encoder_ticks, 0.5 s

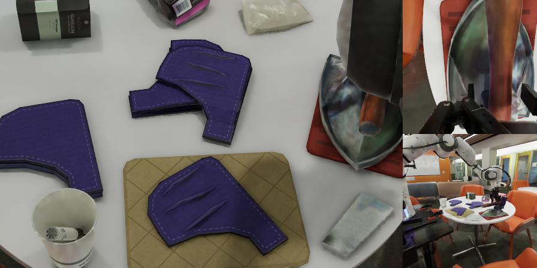R joints -8 59 -13 -73 14 130 -5, 705 -211 110, -2 0 -100, 34 94 0, 63. Camera -14 191 871, 60 -9 -79, -5 -100 8
1962,2721,1904,1214,2210,3526,1995,63

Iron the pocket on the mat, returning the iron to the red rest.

1962,2732,1904,1226,2210,3537,1999,0
